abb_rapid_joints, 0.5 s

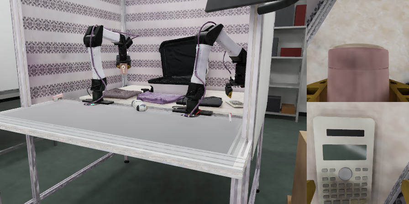R joints -38 99 66 -43 -14 -65, 304 -487 55, 30 5 -95, 47 -87 10, 93. L joints -1 80 71 -48 -18 -24, 352 336 194, 52 29 -81, 45 -89 -3, 50. Camera -1213 -687 312, 88 44 -20, 45 -89 0
T_ROB_R: MoveAbsJ [-37.9,99.4,65.6,-43.0,-13.6,-65.4], vmax, fine, tool0;
T_ROB_R: g_MoveTo 92.6;
T_ROB_L: MoveAbsJ [-0.6,80.4,70.6,-48.2,-17.7,-24.5], vmax, fine, tool0;
T_ROB_L: g_MoveTo 49.9;

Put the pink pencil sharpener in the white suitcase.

T_ROB_R: MoveAbsJ [-37.6,99.8,63.9,-41.0,-14.3,-63.8], vmax, fine, tool0;
T_ROB_L: MoveAbsJ [-6.2,88.2,78.5,-44.1,-13.9,-19.7], vmax, fine, tool0;
T_ROB_L: g_MoveTo 38.8;
